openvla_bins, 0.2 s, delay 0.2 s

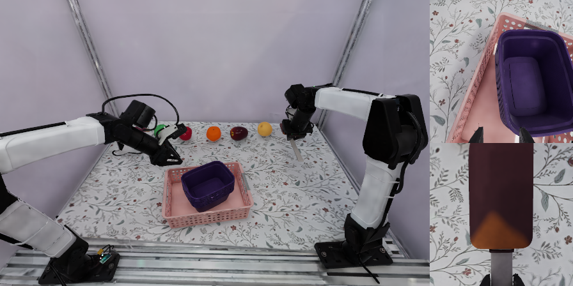R 317 -20 814, 5 52 85, 100 -3 -5, 17. L -126 54 658, 69 44 58, 40 44 -80, 29. Camera 638, -2 -78 -63

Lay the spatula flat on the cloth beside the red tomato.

142 124 136 128 130 130 34 138 129 129 124 126 126 80
